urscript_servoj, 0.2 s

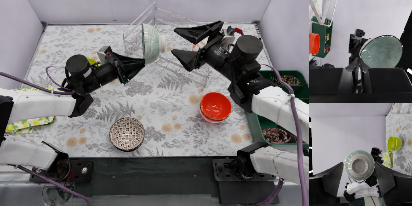R joints 23 62 34 30 -18 93, 300 -78 305, 75 66 2, 0 3 -100, 73. L joints -29 80 26 58 29 -110, 272 24 251, 53 -85 6, 24 22 95, 3. Camera -136 -8 706, 50 0 -87, 0 -100 0
servoj([0.4030, 1.0852, 0.5880, 0.5259, -0.3228, 1.6148]) # right
rq_move(38) # right
servoj([-0.5146, 1.4048, 0.4586, 1.0146, 0.5045, -1.9277]) # left
rq_move(247) # left

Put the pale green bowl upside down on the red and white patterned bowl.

servoj([0.4323, 1.1092, 0.6035, 0.5261, -0.3229, 1.6239]) # right
rq_move(36) # right
servoj([-0.5163, 1.4055, 0.4576, 1.0088, 0.4938, -1.9296]) # left
rq_move(255) # left
